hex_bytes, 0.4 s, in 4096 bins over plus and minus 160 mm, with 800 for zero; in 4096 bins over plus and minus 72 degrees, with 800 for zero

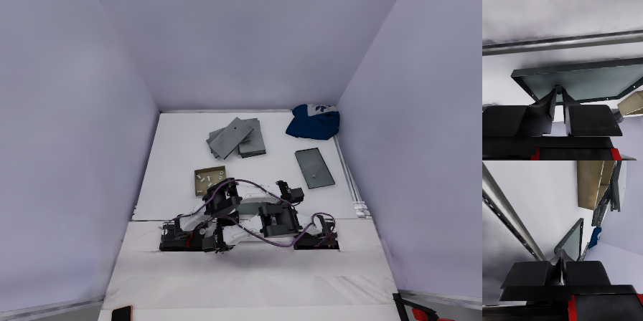R -28 948 251, -3 56 83, 10 -83 56, 0. L 150 947 303, -5 100 3, -100 -5 4, 14. Camera 969, 0 87 50, 100 0 0

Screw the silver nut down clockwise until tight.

800800800800800800FFF7EE7FD8127FF80280CFFF
